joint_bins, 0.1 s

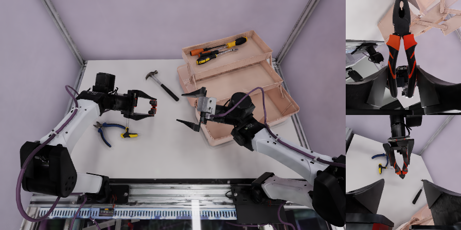R joints 34 69 38 31 -43 -28, 249 -7 273, 22 98 0, 86 -19 48, 87. L joints -9 81 59 -36 49 -90, 287 111 221, 24 -79 -57, 83 -15 54, 58. Camera -126 11 858, 51 2 -86, 1 -100 -2

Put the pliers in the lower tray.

128 128 128 127 128 127 244 124 127 126 133 133 120 48
